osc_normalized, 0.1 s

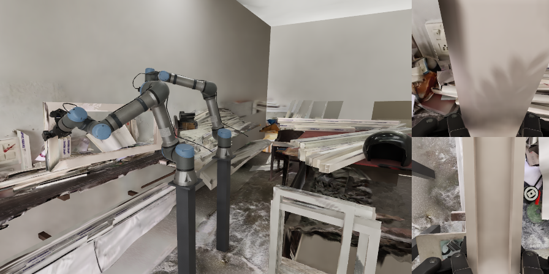R 534 10 417, 1 10 -99, 100 -6 0, 47. L 579 771 317, 87 0 -49, -5 -99 -9, 52. Camera -769 1497 600, 45 -87 -21, -89 -46 0

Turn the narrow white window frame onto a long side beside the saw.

[0.000, 0.005, -0.012, -0.014, 0.004, 0.000, 0.86, 0.000, 0.001, -0.038, -0.010, 0.003, 0.001, 0.73]
